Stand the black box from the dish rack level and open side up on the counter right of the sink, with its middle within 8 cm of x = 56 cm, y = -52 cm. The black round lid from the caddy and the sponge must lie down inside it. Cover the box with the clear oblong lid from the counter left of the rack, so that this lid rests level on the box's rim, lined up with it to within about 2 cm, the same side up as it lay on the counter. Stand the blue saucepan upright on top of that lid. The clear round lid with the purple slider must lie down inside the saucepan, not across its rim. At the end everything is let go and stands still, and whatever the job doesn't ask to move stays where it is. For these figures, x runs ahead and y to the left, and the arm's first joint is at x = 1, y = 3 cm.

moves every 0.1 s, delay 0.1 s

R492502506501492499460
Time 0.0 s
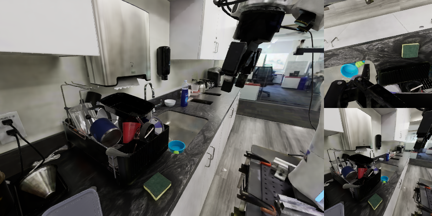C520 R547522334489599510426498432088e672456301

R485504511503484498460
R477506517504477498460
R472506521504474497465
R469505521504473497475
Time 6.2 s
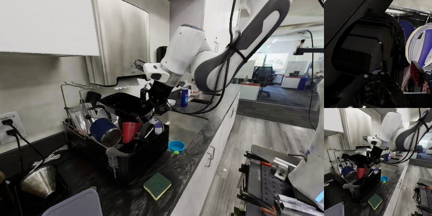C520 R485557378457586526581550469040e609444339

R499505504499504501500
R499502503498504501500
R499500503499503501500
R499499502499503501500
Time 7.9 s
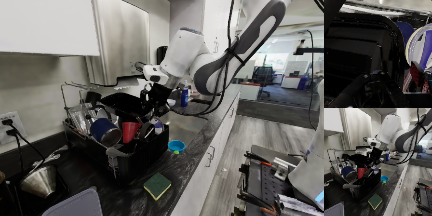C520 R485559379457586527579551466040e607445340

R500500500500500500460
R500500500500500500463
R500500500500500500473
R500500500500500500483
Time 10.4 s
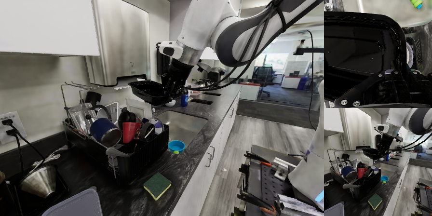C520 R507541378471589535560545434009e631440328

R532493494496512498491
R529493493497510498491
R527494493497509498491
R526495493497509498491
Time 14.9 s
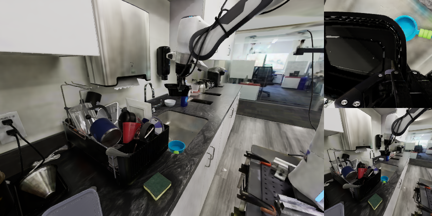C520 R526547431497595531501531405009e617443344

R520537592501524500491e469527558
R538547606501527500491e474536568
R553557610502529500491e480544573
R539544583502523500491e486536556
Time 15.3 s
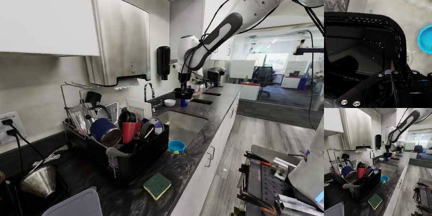C520 R539560462507595529476530408009e608451362

R555552589502524499491e491543561
R564557586503525499491e497548561
R576560586503527498491e503553561
R578560578503525498491e507553557
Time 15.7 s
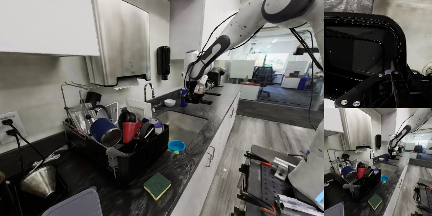C520 R559576487515596525454529416009e607462379

R565551563503520498491e507547546
R540535543504514498491e504535531
R513517525504508498491e499521516
R496504513504505499491
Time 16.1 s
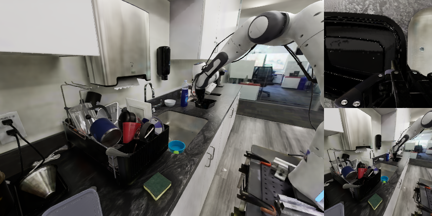C520 R582592504521596521440530426009e611474393

R489497507504503499491
R491495504504502499491
R493496502503502499491
R495497501503502498491
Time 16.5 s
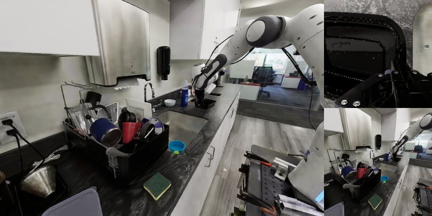C520 R582593506521595522438531428009e610477394

R496498500
R497499500
hold
hold
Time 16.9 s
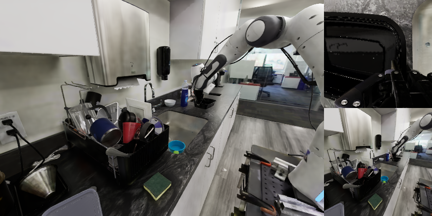C520 R580592507522594524437533429009e610477394

R503500500
R503500500
R502500500
hold
hold
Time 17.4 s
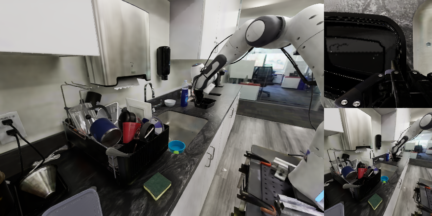C520 R580592507523594524437533430009e609477394

hold
R501512500
R501522500
R500528500
R499529502
R497525504
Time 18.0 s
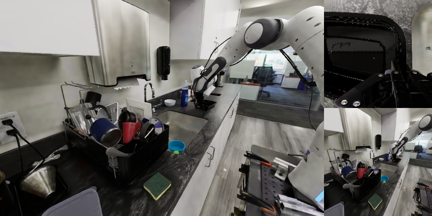C520 R581597505524594523438533429009e609479395

R496519505
R496512506
R496509506503499501491
R496508506503499501491
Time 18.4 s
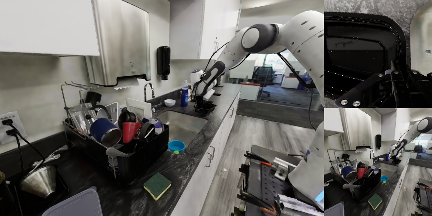C520 R582603505524594522438533429009e608482397

R496509505
R496510504
R496510504
R497508504
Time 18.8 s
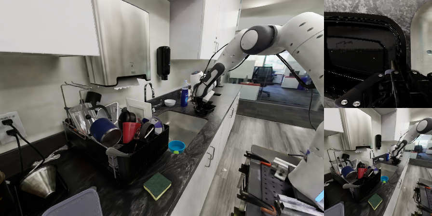C520 R581606506524594523438533429009e608483398

R497506504
R497505503
R497505503
R497505502
R497505502
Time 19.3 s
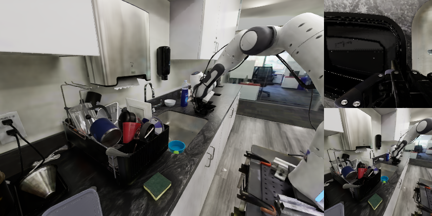C520 R581606506524594524438534429009e608484398

R497505502
R498504501
R498503500
R499502499
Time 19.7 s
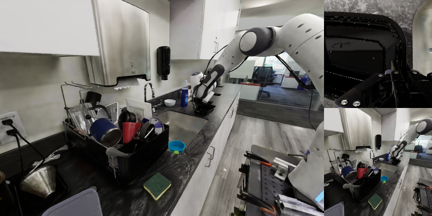C520 R581607507523594525438534429009e607484398

hold
hold
R499501499500500500530
R499501499500500500530
R499500499500500500529
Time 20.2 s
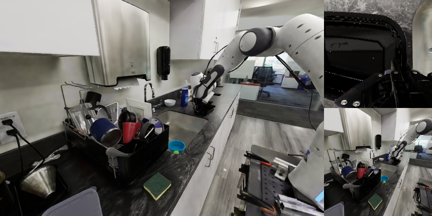C520 R581608507523594525438534429015e607484398

R500497500500501500519
R501494501500501500510
R501494502
R501495501
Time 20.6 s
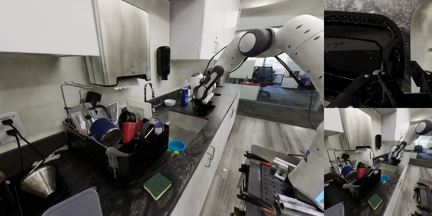C520 R580609507523594525438534429039e607485398

R502496500
R502497498
R503498498
R502498497
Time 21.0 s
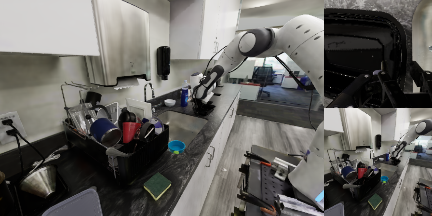C520 R580608507523594526438534430039e607485398

R502498497
R497477491
R492457485
R489439478
R488429469
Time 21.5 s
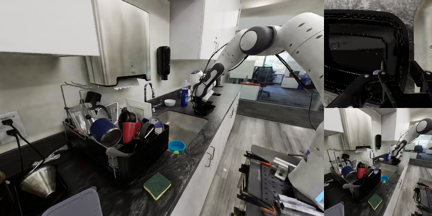C520 R580602508524594526437535430039e607482396

R490427462
R493429458
R497453465
R500476473
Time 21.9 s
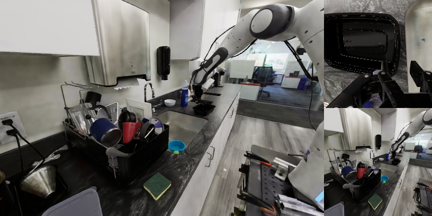C520 R576580502524593526437536431039e609469388

R502496481498498500500
R502506486498498500500
R500508490498498500500
R499504494
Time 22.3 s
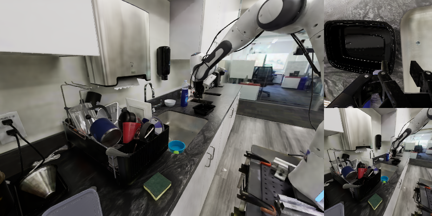C520 R577576497525594525437535431039e610464384

R497499498
R497497501
R498496502
R499498502
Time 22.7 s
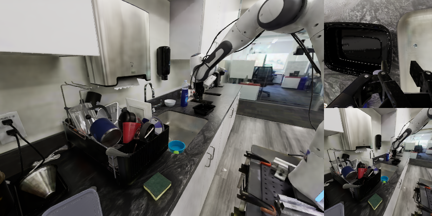C520 R577576495524594524438534430039e610464383

hold
R500501502
R500502501
hold
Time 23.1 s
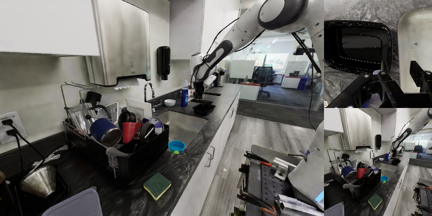C520 R576576496524594525438534430039e610464383

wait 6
R498500500e500500501
R492498497500502502500e500499499
R484496492501504504500e499497497
R474492486501507506500e498495493
R464487479502511507500e497492489
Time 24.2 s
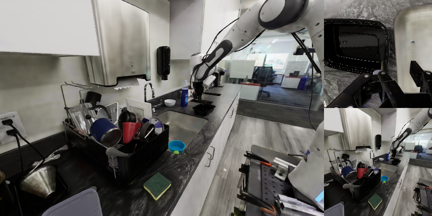C520 R573576495521595524437532430039e610463383

R455482471502515509500e497489485
R448477462501517510500e497486481
R444474453500520511500e497483477
R442471445499522511500e497482474
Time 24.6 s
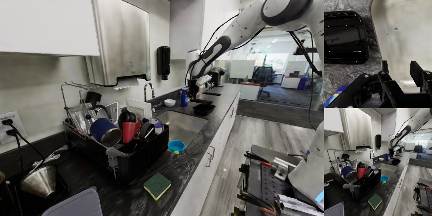C520 R558572488513596524426526438039e610462380

R441469437498524510500e497480471
R440468430497525510500e498480469
R440466424496526510500e498479467
R442466418496526509500e500479465
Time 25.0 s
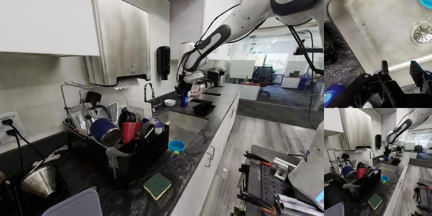C520 R536564472503598521412513454039e608457374

R446466413495527509500e501480464
R450466409494528508500e502480463
R456467406493528507500e503481462
R462468405493528505500e504482461
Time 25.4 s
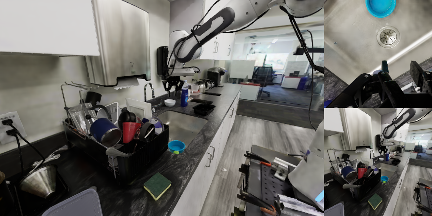C520 R515554447495599516403498476039e608452365

R467469404493527504500e506483461
R473471404494527503500e507484461
R479474405494526502500e508485462
R485477408494526501500e509487463
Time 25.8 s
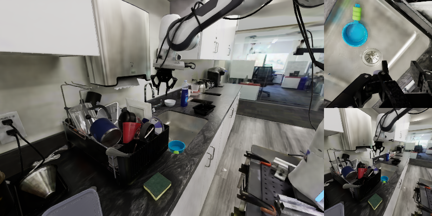C520 R500545418489599510401489500039e608448355

R491480412494525499500e509488464
R496483418495524499500e509490466
R500485425496522498500e510491468
R504487432497520498500e510492471
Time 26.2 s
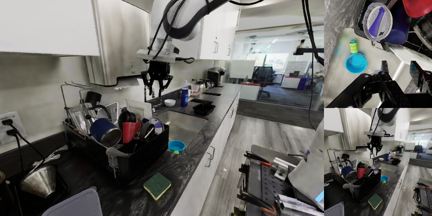C520 R492539390488599506403487522039e610445346

R507489440497519497500e510494474
R509491448497517497500e509495477
R509493458498515497500e508496481
R509494468499512497500e507497485
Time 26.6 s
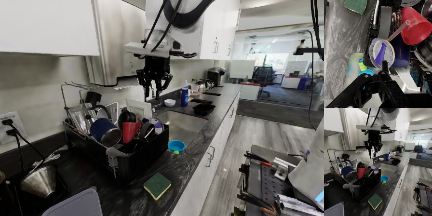C520 R491536372489599504407488536039e612443339

R509495479499509497500e505498489
R509496489499507497500e504498492
R509497495500506497500
R508497498500505497500
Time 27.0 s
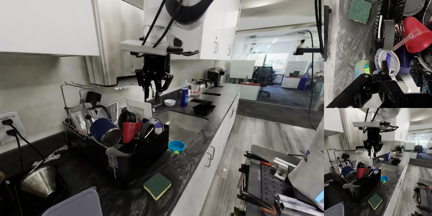C520 R491536365489599504410489541039e613443336

R508497498500504498500
R508497498500504498500
R508496498500504498500
R507496499500503498500
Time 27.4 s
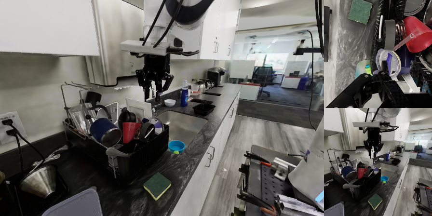C520 R492536365490599504410489543039e613443336

R504497499
R502498500
hold
hold
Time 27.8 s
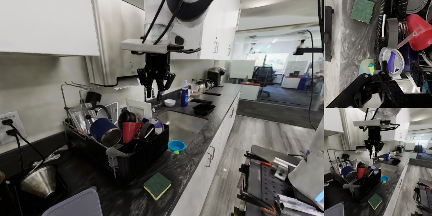C520 R494535365492600504411491545039e614443335

hold
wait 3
R496515501
R492530502499500499500
R491532503
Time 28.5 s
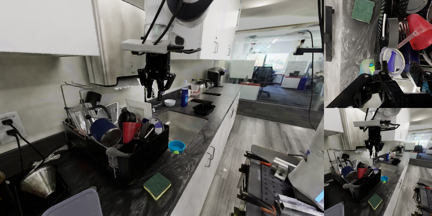C520 R494536365492600504411491545039e613443335

R488541505
R486546506
R487539506
R488538505
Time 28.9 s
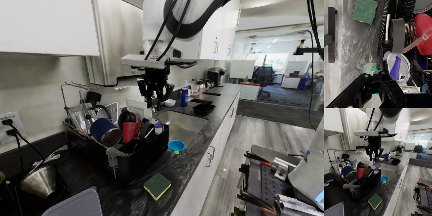C520 R493547365495600502411494546039e609444340

R488534504502499503500
R489528504502499503500
R490525504502499503500
R490522504502500502500
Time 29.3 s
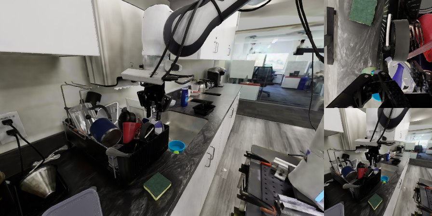C520 R492556365495600502411495546039e606446344

R490520504502500503500
R490514503502499503500
R491513503502499503500
R491512503502499503500
